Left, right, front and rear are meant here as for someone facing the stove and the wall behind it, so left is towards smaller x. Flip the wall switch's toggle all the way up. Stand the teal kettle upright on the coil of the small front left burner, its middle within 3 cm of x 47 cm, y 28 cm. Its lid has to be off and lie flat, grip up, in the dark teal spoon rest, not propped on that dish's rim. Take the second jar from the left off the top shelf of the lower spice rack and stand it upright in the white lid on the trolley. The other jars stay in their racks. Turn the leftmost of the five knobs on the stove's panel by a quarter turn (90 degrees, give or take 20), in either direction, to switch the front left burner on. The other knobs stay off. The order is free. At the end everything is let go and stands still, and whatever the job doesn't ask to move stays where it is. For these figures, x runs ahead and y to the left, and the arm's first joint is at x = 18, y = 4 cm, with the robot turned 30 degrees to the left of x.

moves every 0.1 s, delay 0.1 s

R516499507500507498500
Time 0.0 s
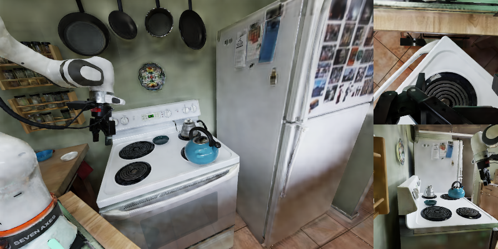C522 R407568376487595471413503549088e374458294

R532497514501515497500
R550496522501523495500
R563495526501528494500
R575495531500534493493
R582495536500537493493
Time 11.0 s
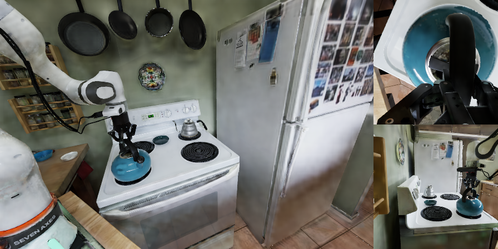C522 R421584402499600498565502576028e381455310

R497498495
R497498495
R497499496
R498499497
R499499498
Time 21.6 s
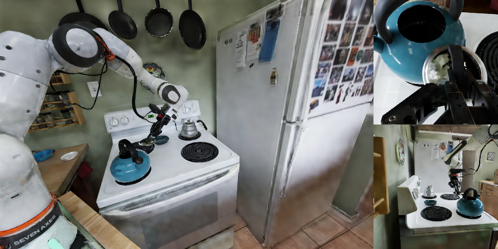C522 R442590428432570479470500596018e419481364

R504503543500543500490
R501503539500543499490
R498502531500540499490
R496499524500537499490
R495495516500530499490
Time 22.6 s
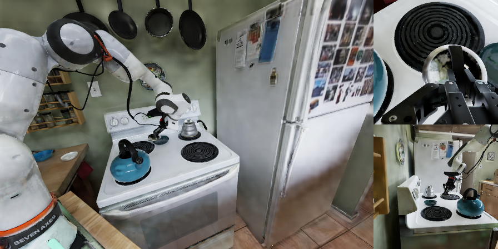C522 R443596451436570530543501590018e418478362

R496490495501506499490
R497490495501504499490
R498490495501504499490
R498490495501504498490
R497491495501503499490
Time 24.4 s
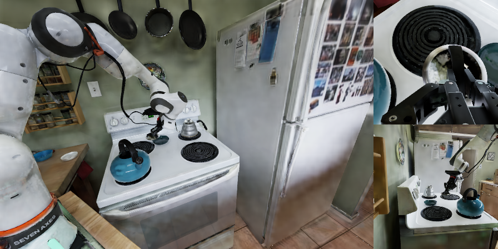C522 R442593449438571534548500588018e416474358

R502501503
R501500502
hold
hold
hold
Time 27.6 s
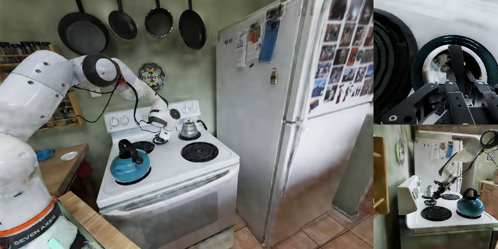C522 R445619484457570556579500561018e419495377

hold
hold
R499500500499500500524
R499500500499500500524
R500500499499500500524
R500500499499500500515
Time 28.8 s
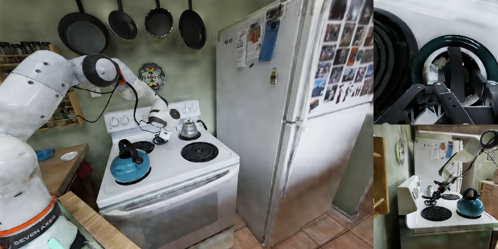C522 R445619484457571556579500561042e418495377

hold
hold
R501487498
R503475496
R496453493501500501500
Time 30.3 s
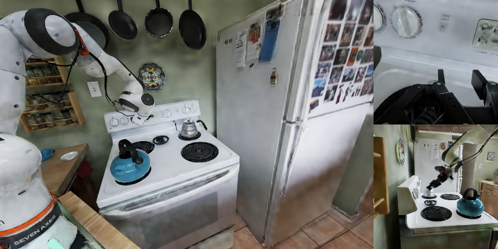C522 R405578483454554571585502553042e400468357

R422480471511509502500
R429489472510509502500
R436495474509509501500
R449498477508508500500
R459498481507508500500
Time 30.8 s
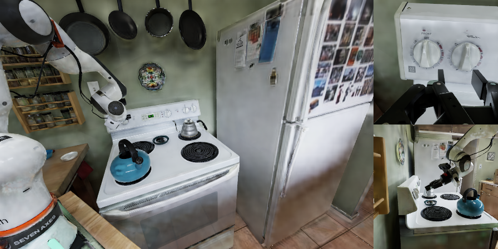C522 R376574476459542581590503544042e391462349

R471498485506506499500
R479496488505505499500
R490495491504503498500
R497494493503502498500
R501493495503502498500
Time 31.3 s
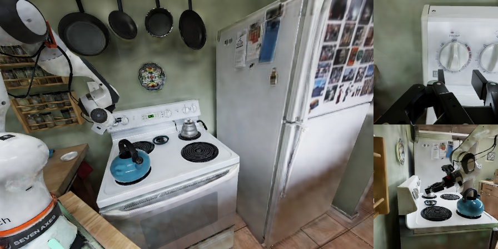C522 R367575474463539584592503539042e388462347

R502494495503501498500
R501494495503501498500
R501495495503501498500
R501495495502501498500
R500496496
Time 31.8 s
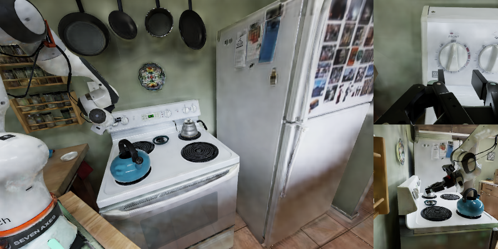C522 R367575473465539585593501538042e388461346

R500497498
hold
hold
R501501501
R501501501
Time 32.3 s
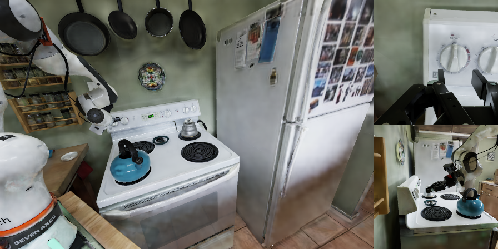C522 R367573472465538586593499538042e388461345

hold
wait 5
R497505511501500501500
R494508521
R492512529
R490516536501501500500
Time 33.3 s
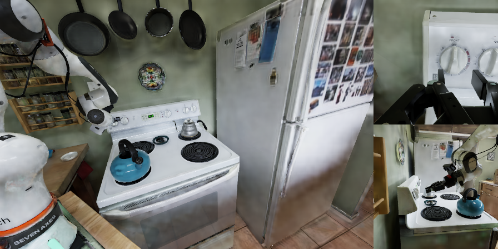C522 R366573474465536586593500538042e388462347

R490516535
R490517533
R491515528
R492513525
R494510518
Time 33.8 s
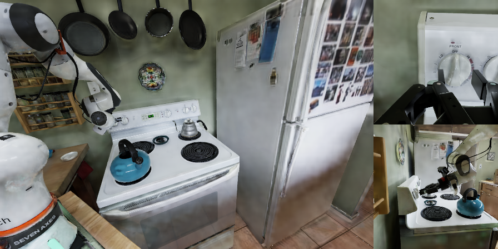C522 R364577483465535587593500537042e389465354

R495508513
R497507509
R497505507
R497505506
R497505505
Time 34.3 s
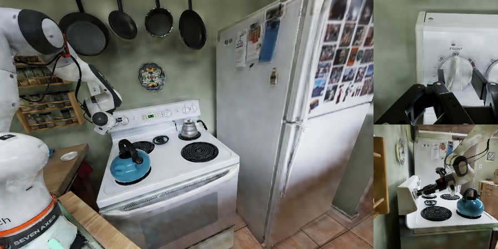C522 R363577485465534587593500537042e389467357

R498506504
R500505503
R502503502
R502502501
hold
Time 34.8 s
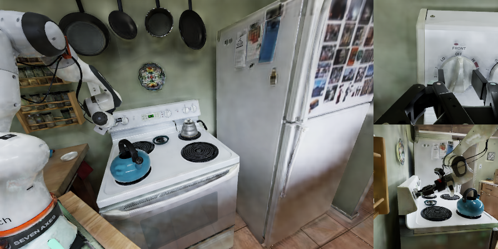C522 R362579486466536587593500537042e389468358

hold
hold
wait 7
R500499499500500500460
R500499499500500500460
R500499499500500500461
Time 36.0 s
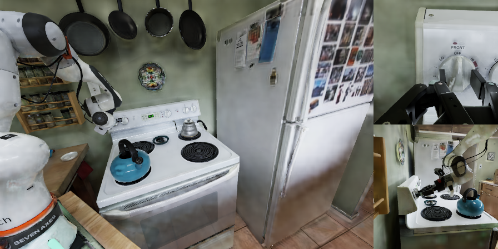C522 R362579486466536587593500537029e389468359

R500499499500500500471
R500499499500500500481
R500499499500500500483
R500499499500500500483
R500499499500500500483
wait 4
R500499499503497493490
R500499499506494485490
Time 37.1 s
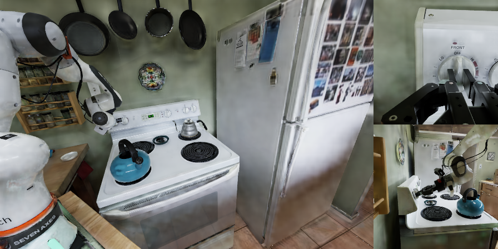C522 R362579486466536587593498537017e389468359

R500499499509490477490
R500499499511489472490
R500499499514485463490
R500499499516483457490
R500499499518481453490
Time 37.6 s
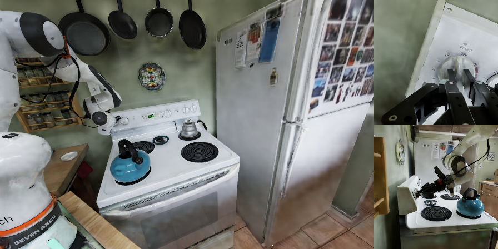C522 R362579486467537587577458548017e387468359

R501499499518481451490
R501499500518482453490
R501499500517482455490
R501499500515485462490
R501499500513487467490
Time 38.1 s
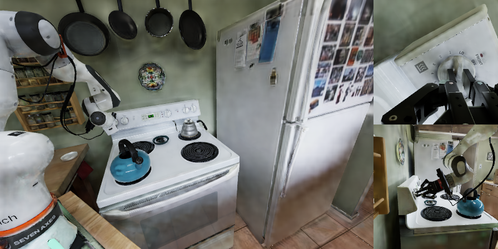C522 R362579486468537587527416546017e385468358

R501498500511489473490
R501498500510491477490
R501498500509492480490
R501498500509492482490
R501498500507494487490
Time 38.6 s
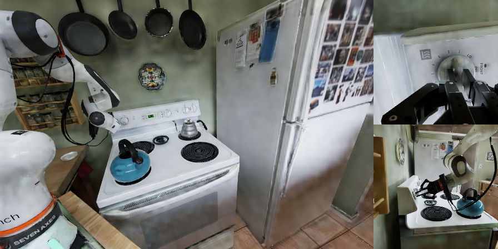C522 R362579486469538587495408538017e384468358

R501498500505496493490
R501498500503498497490
R501498500503498498490
R501498500503499499490
R501498500503499499490
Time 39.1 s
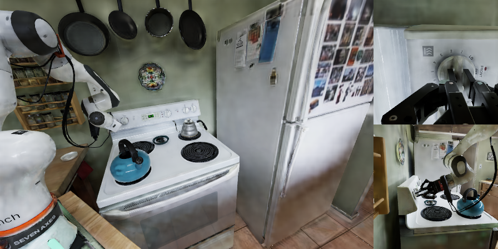C522 R362579486469538587489407536017e383468358

hold
hold
hold
hold
hold
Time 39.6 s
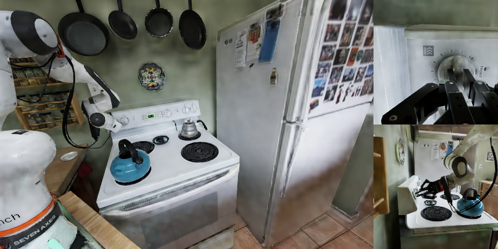C522 R362579486469536588488407534017e383468358

hold
hold
R501498500500500500521
R501498500500500500521
R501498500500500500520
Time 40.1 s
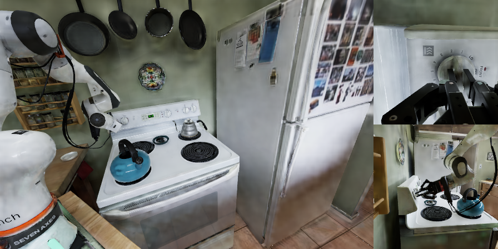C522 R363579487469535588488406533025e383468358

R499502499499500500512
R497505498
R496507498
R496507499
R497505500
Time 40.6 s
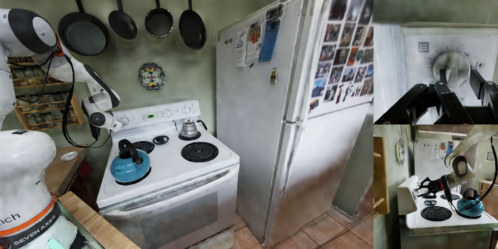C522 R363578486469535588488406533038e384467357

R498504501
R499504501
R500504502
R500504502
R505498490
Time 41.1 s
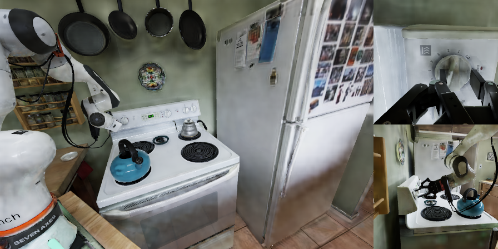C522 R362578486469535588488406533038e384467356

R509492479
R510468474504498502500
R511444472508495504500
R506417481513492506500
R501402488517491508500
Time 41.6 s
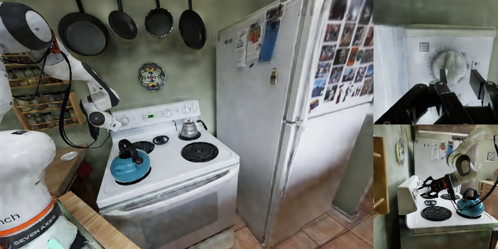C522 R364570482466532588488405530038e385464351

R486402500517490509500
R472409508517490509500
R456426520514490508500
R445441531512491507500
R442454538509492506500
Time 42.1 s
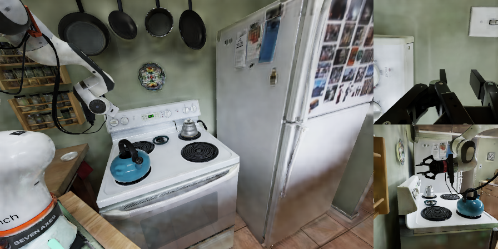C522 R355538486455510589494401509038e385459340

R444462542508493506500
R455472541506495505500
R464479538505497505500
R474485532504498504500
R480488527503499503500
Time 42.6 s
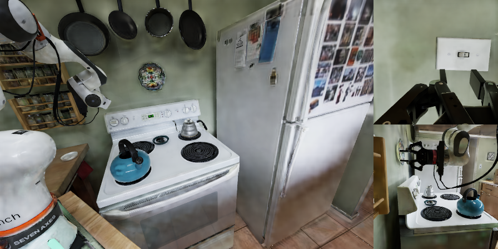C522 R337527497448501585499400500038e383461346

R488491520
R494494514
R498496510
R500497507
R500497506
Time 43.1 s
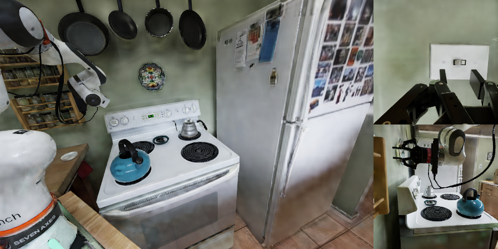C522 R334525500447499585500400499038e382463350

R500498506
R500499505
R499500504
R499500502
hold
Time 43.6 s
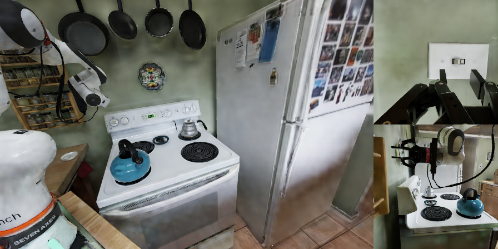C522 R334525502447498585501400498038e382463350

hold
hold
hold
R495498508
R490496516
R484494525
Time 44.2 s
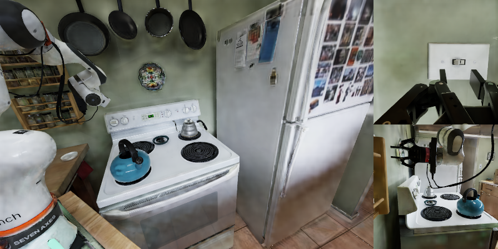C522 R333524503447498585500400499038e381464352

R479494531
R480496531
R483497529
R488499524
R491499521
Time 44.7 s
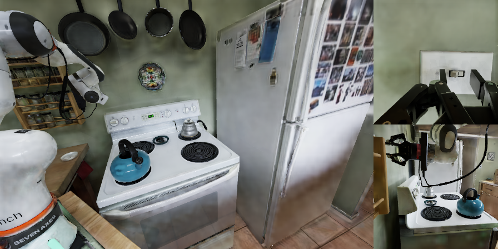C522 R326522512447499585500400498038e379468358

R495496514
R497493509
R499490504
R500489502
R500488499
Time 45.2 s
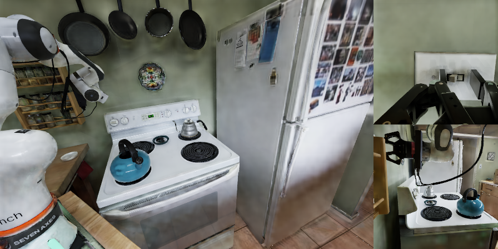C522 R325520515448498585500400498038e378470360

R500488497
R500488496
R500487494
R500487494
R500487494
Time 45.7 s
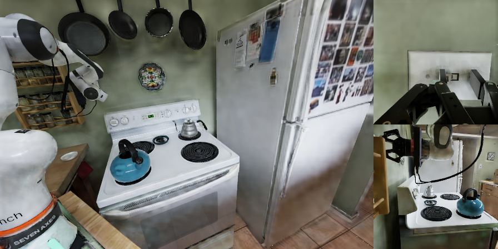C522 R325518516449499586500400499038e378470360

R500487494
R500487494
R500488494
R500490495
R500494496
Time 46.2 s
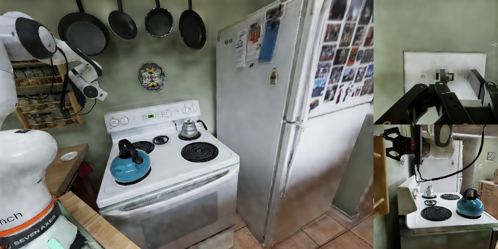C522 R325516515448499585500400499038e378469359

R500497497
R500498498
R500498498
R500498498
R500498499
hold
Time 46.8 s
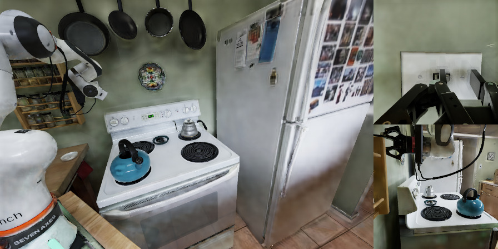C522 R325515515448499585500400499038e378469359

hold
hold
hold
hold
R504500491496497497500
R508501482491494493500
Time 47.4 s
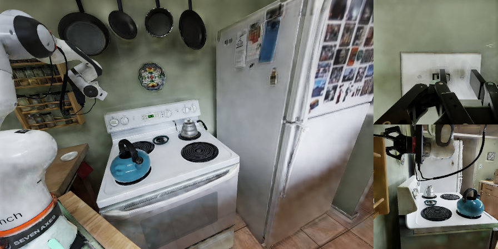C522 R325515514446499584500400499038e379467357

R510501470487491486500
R512502462485490480500
R510506458485491474500
R508510457487492471500
R507512459490492470500
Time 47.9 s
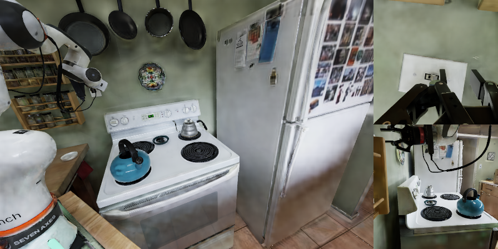C522 R326510502435524573475404509038e381462348

R507513461492492470500
R505513463493493470505
R503511465494493470505
R495507464496493469506
R488504463499492469500
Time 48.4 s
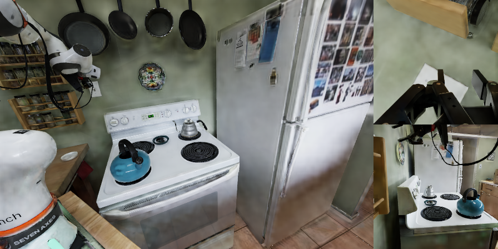C522 R325510487441554560437423509043e381458335

R473502462502491469505
R462501461505490469500
R446500464509490471508
R435499467512490473500
R429498472515491476507
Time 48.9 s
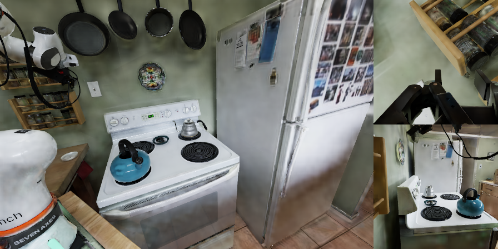C522 R310510470461573556410456494053e380456326

R426496477516491479500
R423495482517490482506
R420494487517489484500
R421493497515489488500
R421494505512489491500
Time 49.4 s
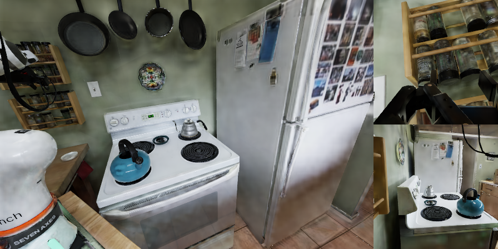C522 R283510456476570567403489477059e376456326

R429494512509490494500
R434496515506491496500
R444498516504492499500
R452499515502493500500
R464500514501495502500
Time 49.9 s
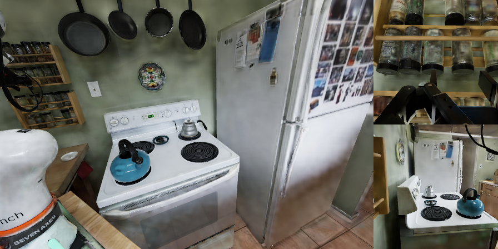C522 R265508455477565573406503467059e372459334

R473500512500497503500
R479500511499498503500
R482500509499498503500
R483500508499498503500
R483501508499497503500
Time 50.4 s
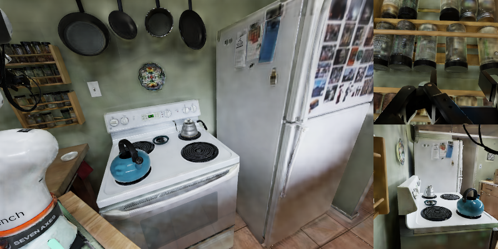C522 R262508456476564573406503466059e371460338

R485502507498498503500
R489503507499498502500
R493502505
R497500503
hold
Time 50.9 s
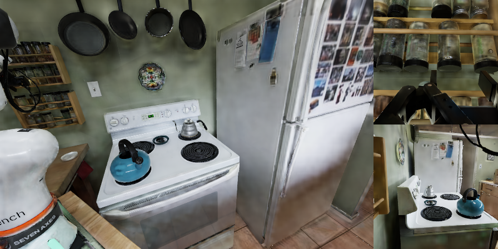C522 R258509458473565571406500465059e369461341

R501497499
R502498498
R502499498
R503499498
R503500498
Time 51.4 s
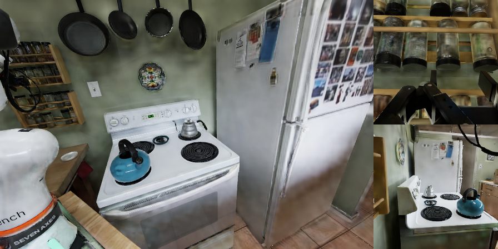C522 R258508459473564572407500464059e369462342

R503500497
R503500497
R503500497
R503501497
R503502498
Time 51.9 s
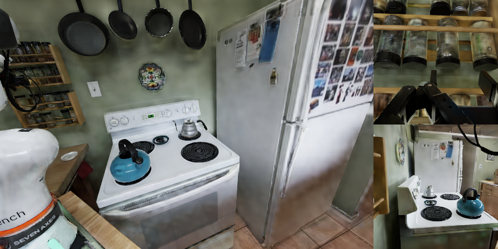C522 R258508458473564572407501464059e369461341

R502502498
R502501499
hold
hold
hold
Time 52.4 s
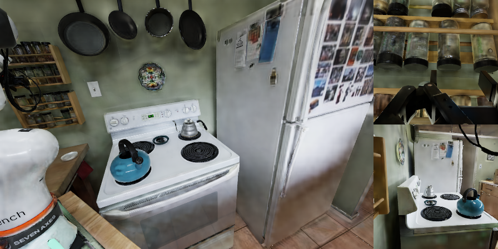C522 R259508458473564572407501464059e369462342

hold
R497509508
R494517516
R490527526
R484535535
R480534537
R477530536
R477523533499500503500
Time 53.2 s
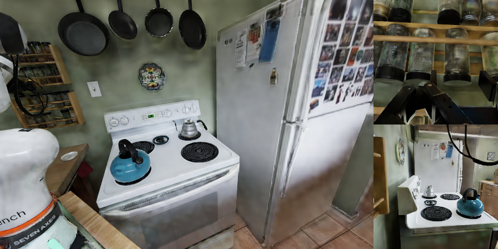C522 R259519466474565572407503464059e368465348

R478517529
R480513527
R481513526
R482512524
R483512523
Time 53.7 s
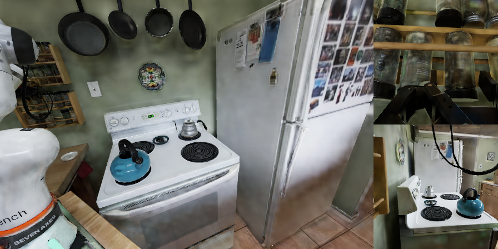C522 R255525473473565571407501463059e365470356

R485509519
R487506515
R489503512
R490501509
R491501509
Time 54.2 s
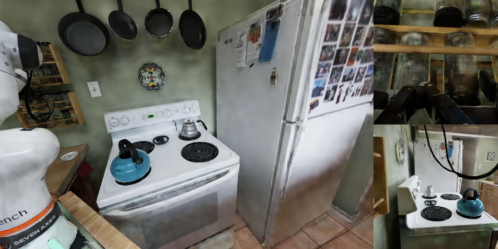C522 R253527476473565571407501463059e363473359

R492501507
R495502506
R498501504
R501500502
R502499500
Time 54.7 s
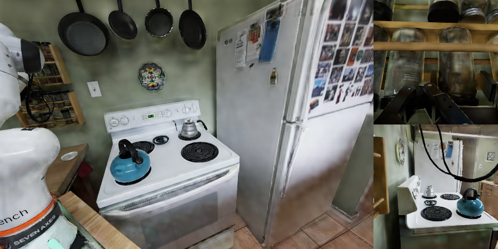C522 R251528478472564571407499464059e362475361

R503499499
R502499498
R502500498
R502500498
R502500498
